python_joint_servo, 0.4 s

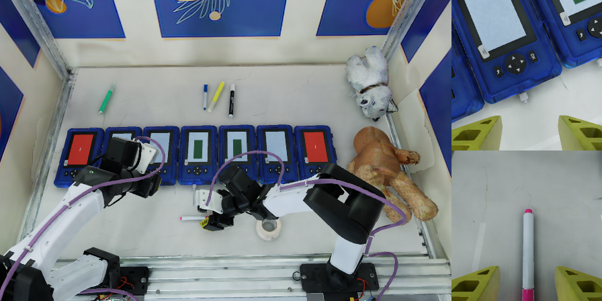R joints 54 102 40 15 -28 -27, 171 60 27, -3 76 -64, 100 3 0, 41. L joints -19 62 41 -39 2 4, 251 213 112, 45 -19 -87, -39 -92 0, 41. Camera -159 -6 970, 50 0 -87, -1 -100 -1
right.servo_j([0.936, 1.779, 0.694, 0.264, -0.488, -0.463])
right.gripper.move(0.041)
left.servo_j([-0.329, 1.077, 0.722, -0.689, 0.037, 0.078])
left.gripper.move(0.041)

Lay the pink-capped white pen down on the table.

right.servo_j([0.944, 1.812, 0.676, 0.322, -0.476, -0.450])
right.gripper.move(0.040)
left.servo_j([-0.329, 1.075, 0.722, -0.689, 0.037, 0.078])
left.gripper.move(0.042)
